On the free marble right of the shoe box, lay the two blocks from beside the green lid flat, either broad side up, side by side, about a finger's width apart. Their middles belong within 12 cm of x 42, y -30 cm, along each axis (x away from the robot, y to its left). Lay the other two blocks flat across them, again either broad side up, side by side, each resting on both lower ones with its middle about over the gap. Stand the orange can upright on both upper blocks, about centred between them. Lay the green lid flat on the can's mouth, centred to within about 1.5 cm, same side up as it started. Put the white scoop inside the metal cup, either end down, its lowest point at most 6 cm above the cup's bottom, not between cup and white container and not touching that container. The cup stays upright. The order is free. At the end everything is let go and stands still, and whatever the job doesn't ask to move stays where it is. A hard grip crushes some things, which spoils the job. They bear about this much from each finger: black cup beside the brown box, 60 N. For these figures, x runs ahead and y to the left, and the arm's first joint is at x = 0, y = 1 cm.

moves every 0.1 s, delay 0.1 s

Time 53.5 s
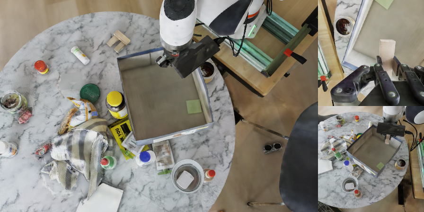C574 R512734357502600505424505436026e586636441

R453503539e496499494
R453505539e493499490
R453506538499499500490
R454512536
R455517537
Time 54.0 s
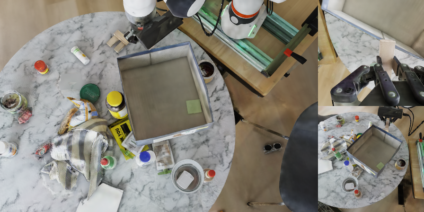C574 R486737379502600504424504435026e582636438

R458528534499498500490
R459534530498497500490
R465543524498496500490
R469548521498496500490
R475555515498496500490
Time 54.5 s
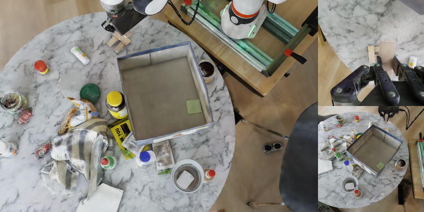C574 R464757397501600503427503431026e566639425

R477557513498496501490
R479555511498496501490
R481553510498497501490
R484544508498497500490
R487537505498497500490
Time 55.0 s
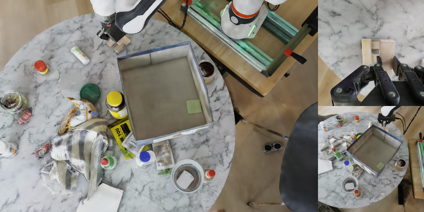C574 R455783403501600502432502427026e550646410

R493523500
R497516499
R499506498
R499502499
hold
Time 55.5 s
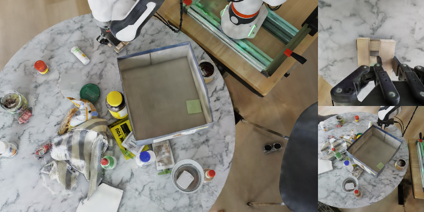C574 R453793404501600501433501426026e542652406

hold
hold
hold
hold
hold
R500508500
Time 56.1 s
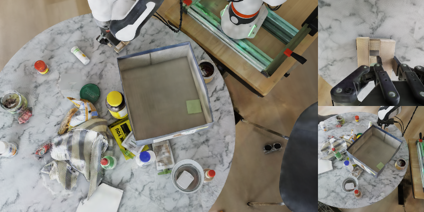C574 R453793404501600500433501426026e542652405

R499516500
R498519502
R497515501
R498507500
R499504500
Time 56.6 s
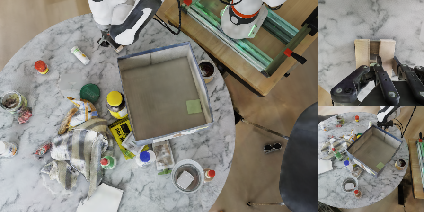C574 R452800404501600500433501426026e539655404

R499503501500499501514
R499502500500499501508
R500501500500500500508
hold
hold
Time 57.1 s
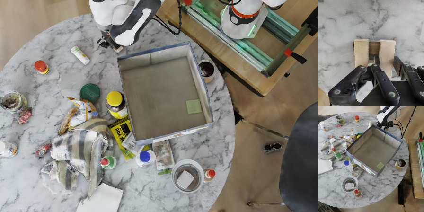C574 R452800404500600500434500425033e539655404

hold
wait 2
R501488500
R503475499
R517458493501499502500
R530451488502498503500
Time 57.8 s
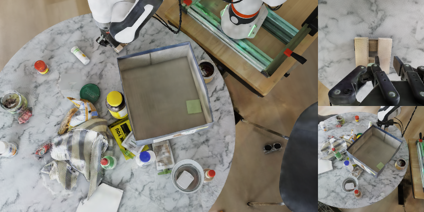C574 R453791403499600500434500425034e546651409

R540451484503498504500
R539451486504498504500
R539452487504498503500
R539451485503498504500
R539452485503498504500
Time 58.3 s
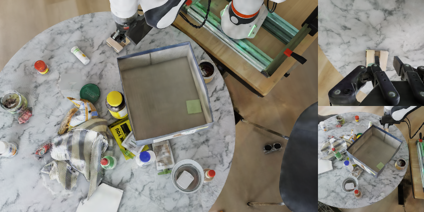C574 R471768395493600504437499422034e568638426

R541453485503498504500
R543457484504498503500
R545460483504498504500
R549466482503497504500
R552470481502497504500
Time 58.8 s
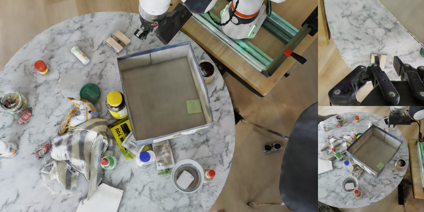C574 R495743385485598509441499419034e592639451

R556478481502497504500
R558483478502496504500
R560492478501496503500
R560496479501496502500
R560506479501496503500e513512515
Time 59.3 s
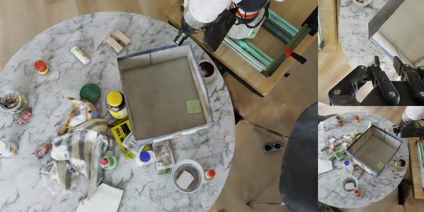C574 R525734375478597511448497415034e604646465

R559512478501496504500e509508510
R551528480502496504500
R544538480503497504500
R526554484503498504500
R513560487503499504500
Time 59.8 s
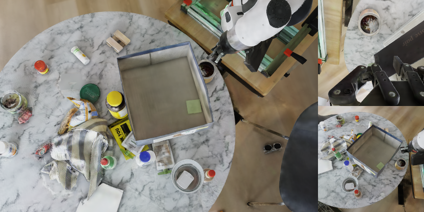C574 R550750365469594514454498411034e604646461

R501562492503499503500
R500559492502499503500
R498549493502499502500
R496542496502499503500
R494526499
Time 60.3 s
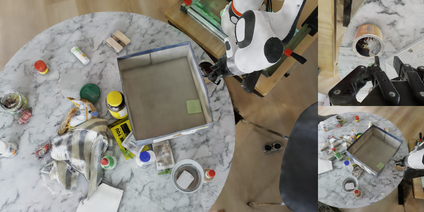C574 R550778362465592518455501411034e597637436

R494517501
R496505501
R499502500
hold
hold
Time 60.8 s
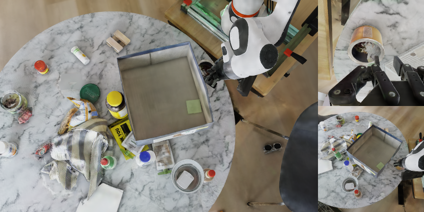C574 R548782363464592518455500411034e593636427

hold
R497510502
R493519504
R490526505
R490525504
R492518502
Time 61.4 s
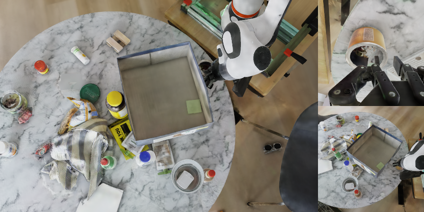C574 R546790364464592518455500411034e588636420

R495514502
R496506500500499501467
R498503500500499501467
R500501500500500500470
R500500501500500500481
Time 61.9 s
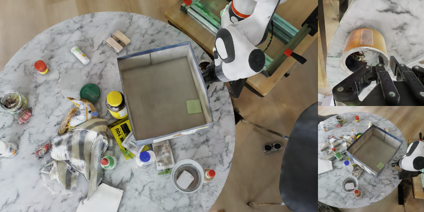C574 R544795365464591518456500410010e581637414

R500500501500500500491
R500500500500500500495
R500500500500500500495
R503488500500500500495
R505475500
R511455508500501500495
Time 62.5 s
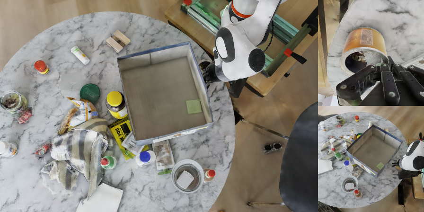C574 R544792365464592518455500411006e584638418

R516446517501502500495
R520442523500503499495
R520443524500503499495
R515444527501503499495
R510444528501504499495
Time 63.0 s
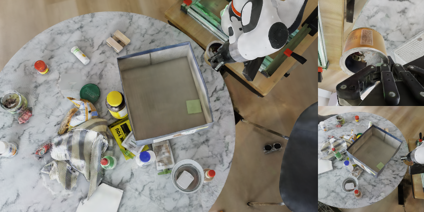C574 R551764374464591519451499413006e607644457

R491453531500506499495
R474461534500508499495
R453481533500508499495
R445494528500508499495
R441507523500507499495
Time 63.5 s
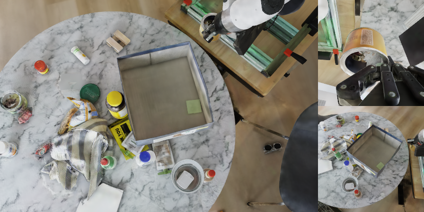C574 R539745390467591524440499420006e616658476

R440511519500506499495
R440512517500506500495
R440512518500507500495
R440512518500507500495
R439511519500507500495
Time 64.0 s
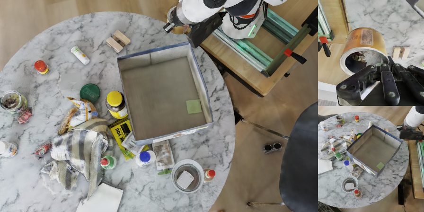C574 R505752402471591529428500430006e608643452

R439512518500506500495
R440512518500506500495
R440513517500505500495
R440514516500505500495
R440519511500506500495
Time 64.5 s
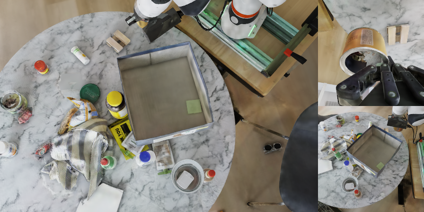C574 R477758410475591532421500438006e584636433

R440522507500508500495
R448529495500513499495
R455533487500517499495
R469533482501516500495
R477529485501513500495
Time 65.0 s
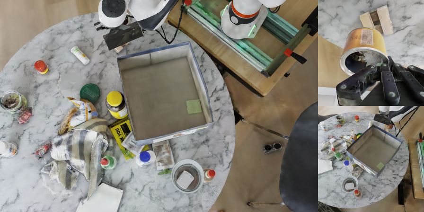C574 R450773410483592536410500457006e554643417

R491519493500508500495
R497512498500506500495
R501504500500503500495
hold
R499498499
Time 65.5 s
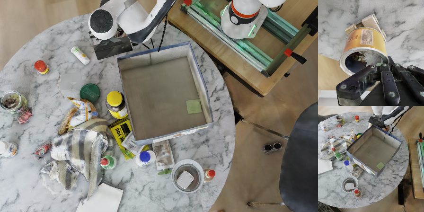C574 R446782407487591539405500468006e545649410

hold
hold
hold
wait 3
R500507500
R500514500
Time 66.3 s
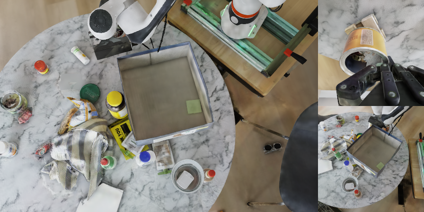C574 R446781407487591539405500468006e544649410

R499517499
R498513499
R498505500
R499503500
R499503500500500501519
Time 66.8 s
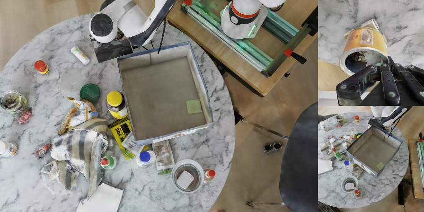C574 R447787407488591539405501468006e542651408

R499503500500500501519
R499502501500500500517
R499501501500500500507
hold
hold
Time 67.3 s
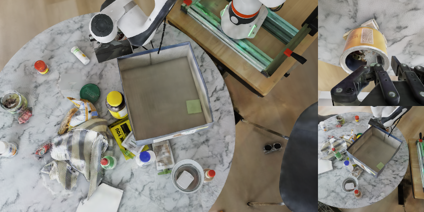C574 R447787407488591539405500468025e542651408

hold
R500489497
R501478495
R488471494493498497513
R474475495485497493513
R464490482483496492532
R468501463485494492522
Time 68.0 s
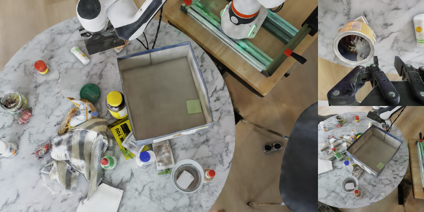C574 R436776404492597523406500465038e541651411

R480510439489494494538
R484508441491495495528
R488510445492496496532
R489514443491496495522
R491519448492496496513
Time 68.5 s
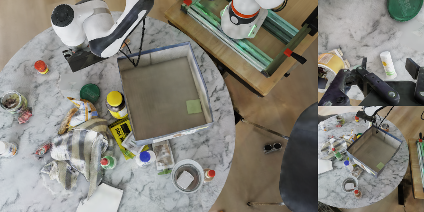C574 R429782373499600505410501456085e530662406

R492521451492498497500
R495522462493499497500
R496521470494498498500
R498517487495498498500
R500512495496499499500
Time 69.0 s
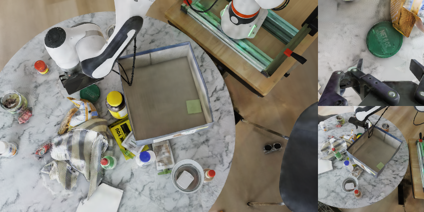C574 R427793355503600495412501453089e523673402

R500505500
R501501498
R502499497
hold
hold
